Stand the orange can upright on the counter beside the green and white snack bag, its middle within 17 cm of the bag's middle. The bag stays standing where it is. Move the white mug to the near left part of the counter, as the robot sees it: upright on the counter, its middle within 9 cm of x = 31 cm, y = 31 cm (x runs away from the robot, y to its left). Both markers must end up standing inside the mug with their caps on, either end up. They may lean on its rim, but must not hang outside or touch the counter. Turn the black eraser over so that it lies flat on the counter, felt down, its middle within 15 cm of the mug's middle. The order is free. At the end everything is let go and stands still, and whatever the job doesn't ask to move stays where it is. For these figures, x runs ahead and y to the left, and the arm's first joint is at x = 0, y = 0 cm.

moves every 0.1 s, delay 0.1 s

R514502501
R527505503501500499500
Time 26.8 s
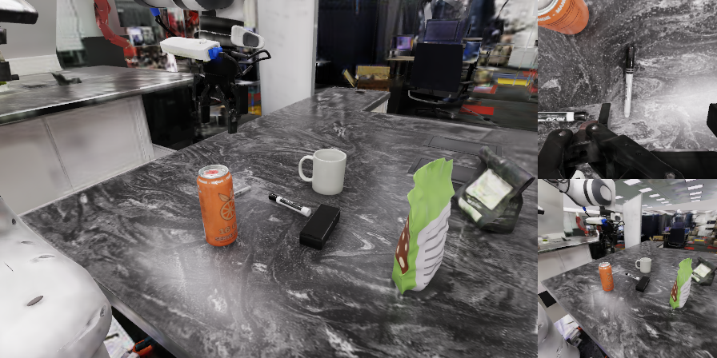C527 R474553410487599493425494566088e432476305

R540507504501500498500
R550508506501499497500
R553508507501499497491
R554507508501499497491
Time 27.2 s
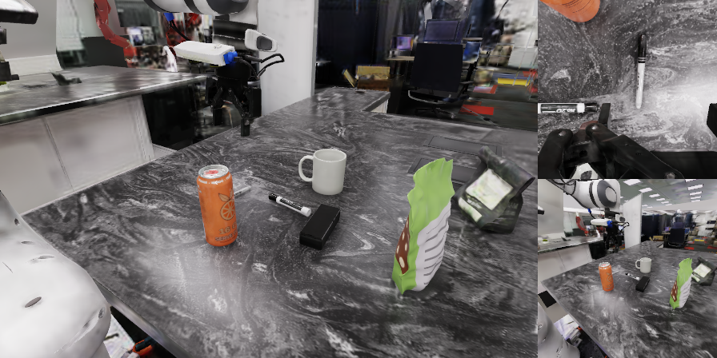C527 R486556411488599494426495567083e436477308

R553506508501498497486
R553506508501498497493
R553506509501498497488
R553506509501498497494
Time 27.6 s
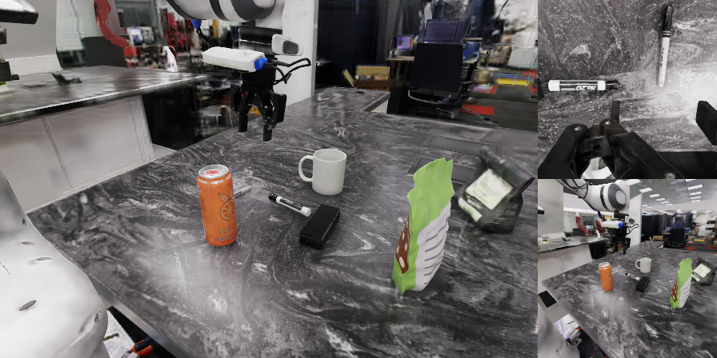C527 R497558412490599495426496567070e440477313

R553506508501499496488
R554506508501499496493
R553506508501498496488
R553506508501498497494
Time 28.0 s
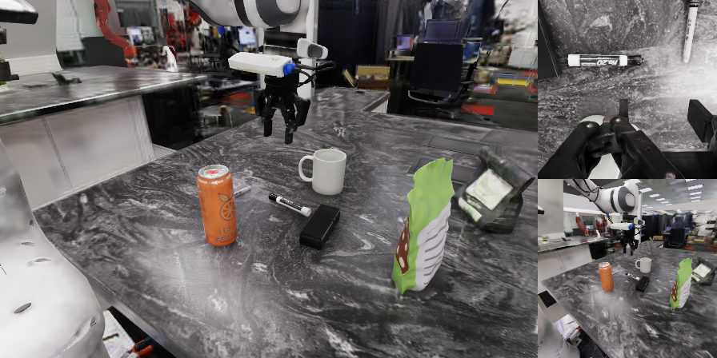C527 R511560413493600497426497567057e445478318

R554507508501498497491
R554507508501498497500
R555507508501498497494
R555507508501499496500
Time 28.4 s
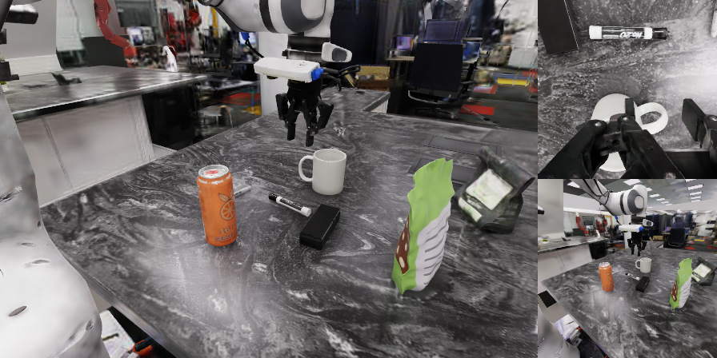C527 R524562415494600498425497566048e451481323

R554506508501499496500
R550506507500498497500
R541504506500498497500
R536504506500498497500
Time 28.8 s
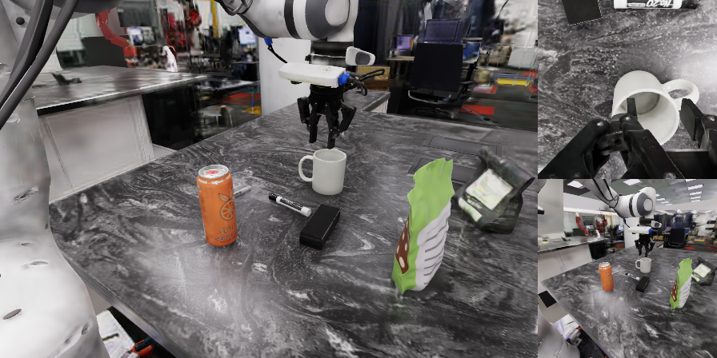C527 R537565416497600499425498567045e457483327

R531503505500498497500
R528502504
R525501503
R523500502
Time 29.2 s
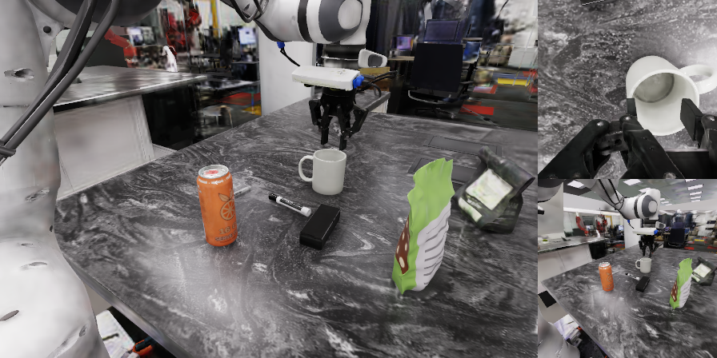C527 R543566417498600499425499566045e461486330

R521500502
R517500501
R516501500
R516501500
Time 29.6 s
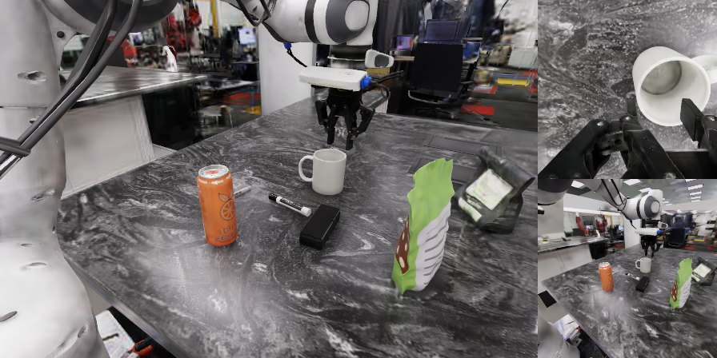C527 R546566418499600500425499566045e462487332

R516501499500499498500
R514500499
R511500499
R510499499
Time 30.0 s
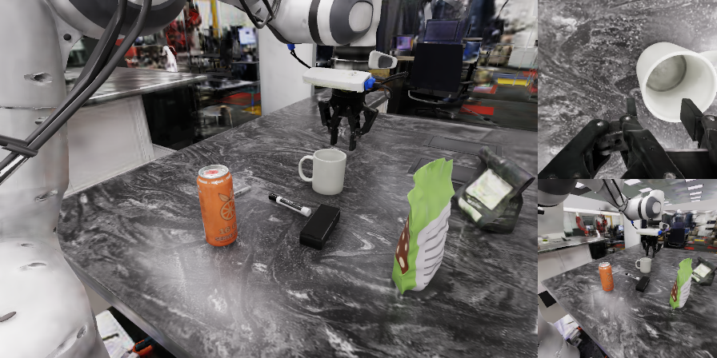C527 R548567418499600500425499567045e463487332

R509499499
R509499499
R509499499
R508500499
R505500500
R503501500
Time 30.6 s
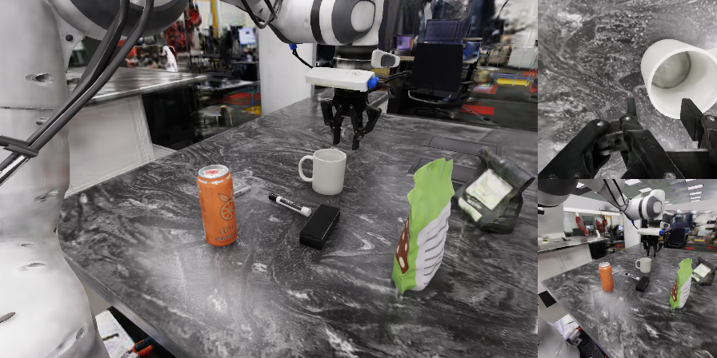C527 R550566418500600500425500566045e464488332

hold
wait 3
R495509494
R492516489
R491519487
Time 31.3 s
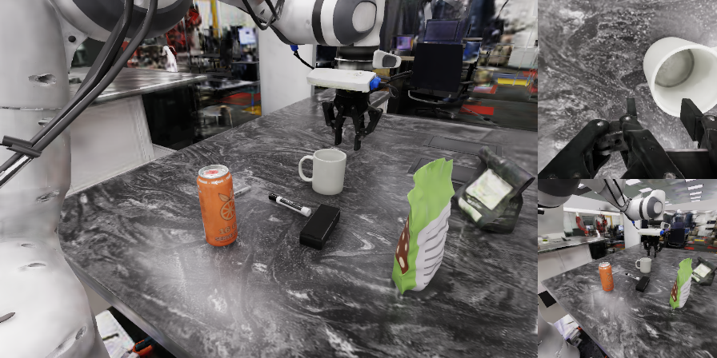C527 R550569418500600500425500566045e464488333

R491522488
R491520489
R491517491
R492514492
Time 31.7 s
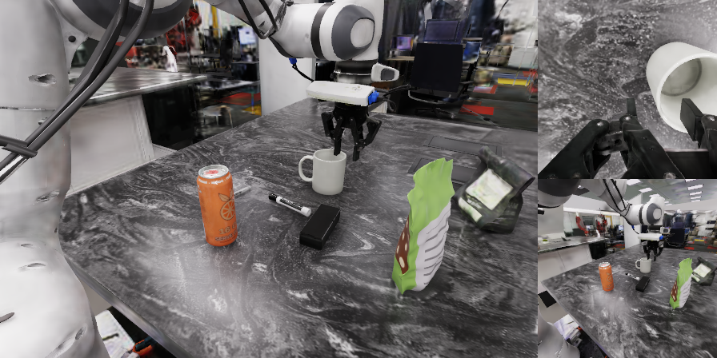C527 R550574417500600500425500566045e464488333

R492511492
R493510493
R493509493
R493509494
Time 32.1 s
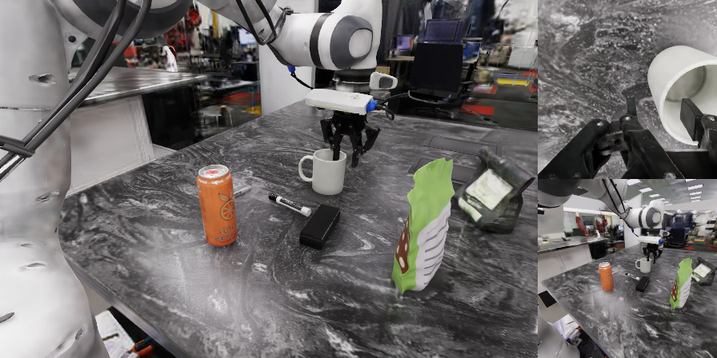C527 R550578416500600500425500566045e464488333

R494509494
R494507494
R494505495
R494503495
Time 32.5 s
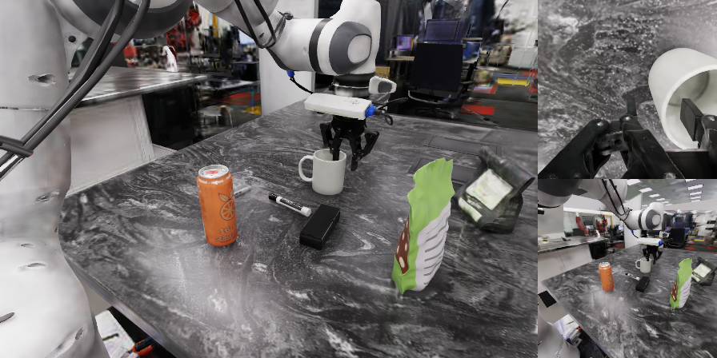C527 R549579416500600500425500566045e464488333

R494502495
R495501495500500501460
R495501495500500501460
R495499496500500500460
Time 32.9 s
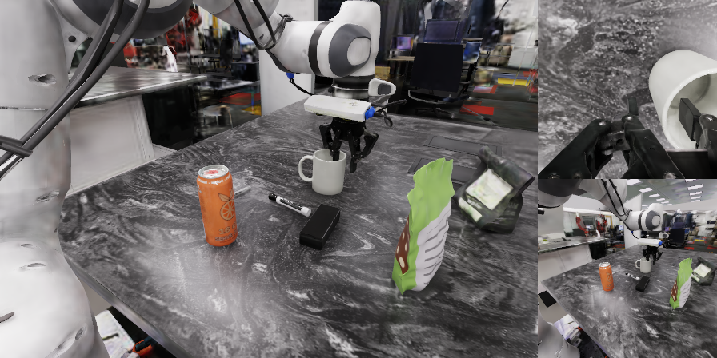C527 R549580416500600499424500566032e464488332

R496498497500500500467
R497497498501500500477
R498498499500500500487
R499499500500500500493
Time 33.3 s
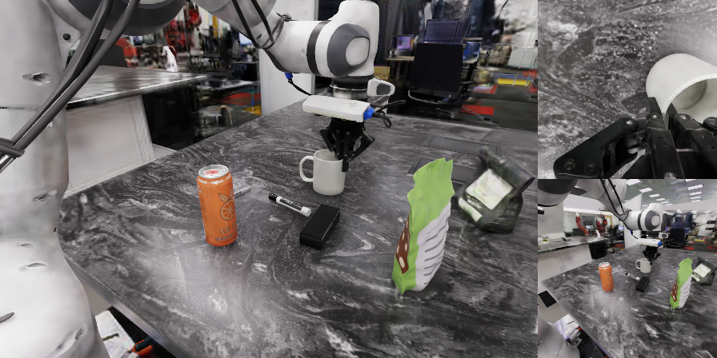C527 R548580414500600499424500566007e463487332

R500499501500500500493
R501499501500500500493
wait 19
R493490500
R486480499
R472475498
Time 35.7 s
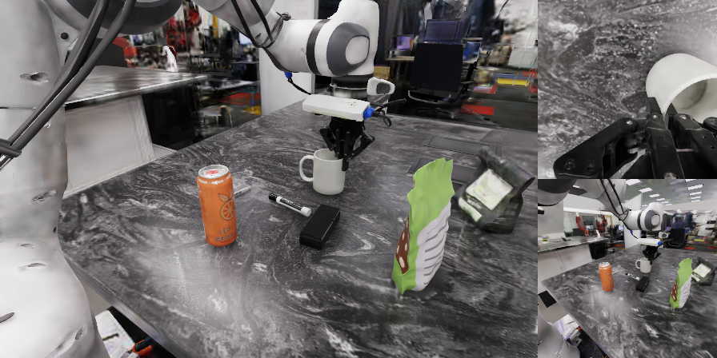C527 R548579415500600500424500565007e462486331

R459472496
R449475494
R443480491
R441485487
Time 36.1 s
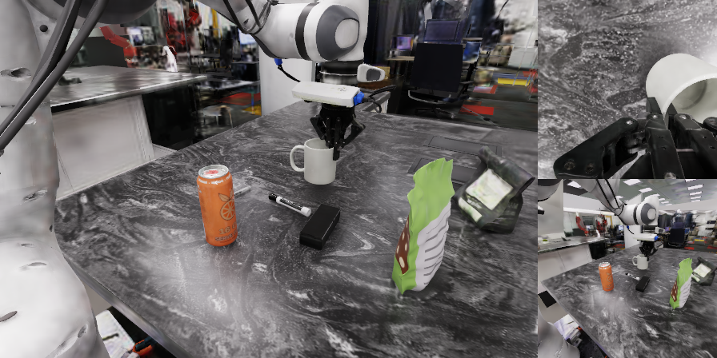C527 R539571417500600500423500564007e457484328

R441489485499503500493
R441491484499503500493
R442493484499503500493
R442494484499503500493
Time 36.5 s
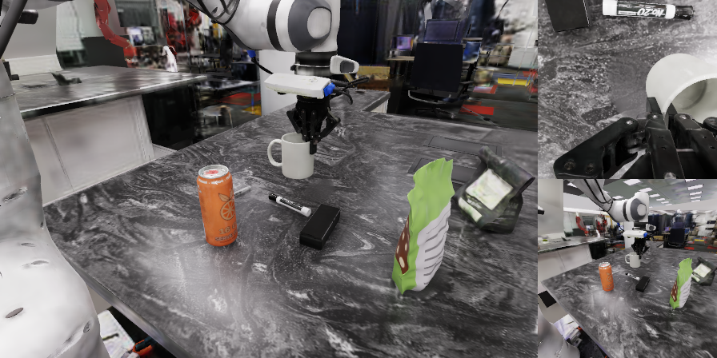C527 R524568416499600500423499563007e450480322

R442496484499503499493
R442498484499504499493
R442499485500504499493
R444501485500504499493
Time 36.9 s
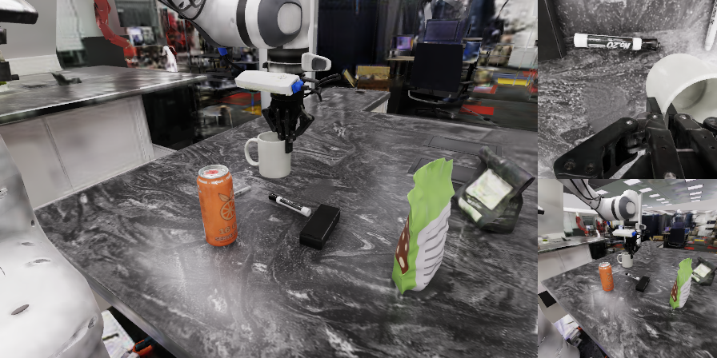C527 R509567414499600499423500563007e443478315

R445502486501503499493
R445502487501503499493
R445503488502504499493
R445503489502504500493
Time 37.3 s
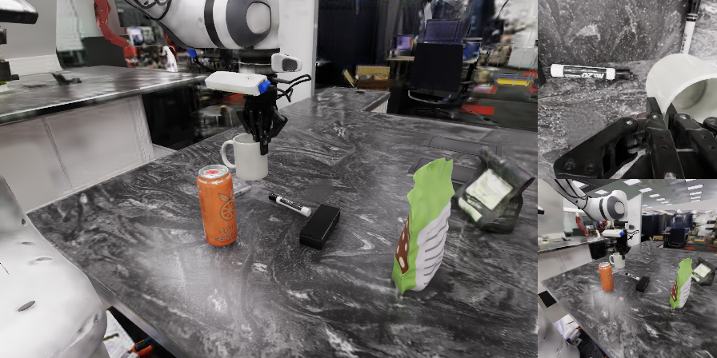C527 R493567412500600497422502563007e435477309

R445503490503504500493
R445503491503504500493
R446503491503504500493
R446503491503504500493
